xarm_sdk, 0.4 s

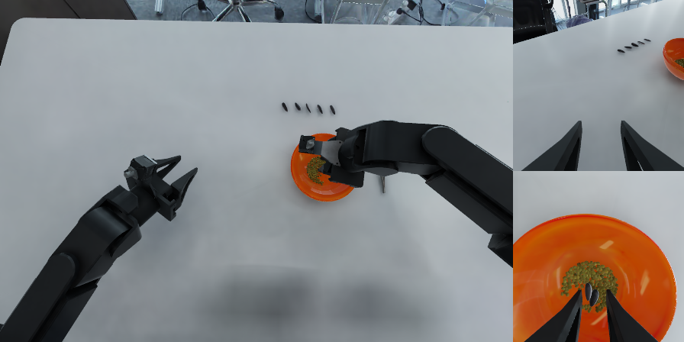R 473 -125 46, 7 27 -96, 98 -19 2, 24. L 453 165 100, 72 -51 -47, -58 -81 0, 39. Camera 349 22 552, 21 1 -98, 1 -100 0
right.set_servo_cartesian([472.9, -125.2, 46.3, 178.5, -15.9, 79.6])
right.set_gripper_position(203)
left.set_servo_cartesian([453.4, 165.5, 100.5, -179.8, -61.9, -35.6])
left.set_gripper_position(333)

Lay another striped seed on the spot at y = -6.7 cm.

right.set_servo_cartesian([468.8, -123.0, 41.6, 179.2, -16.1, 79.3])
right.set_gripper_position(211)
left.set_servo_cartesian([453.3, 165.5, 100.4, -179.9, -61.9, -35.5])
left.set_gripper_position(340)
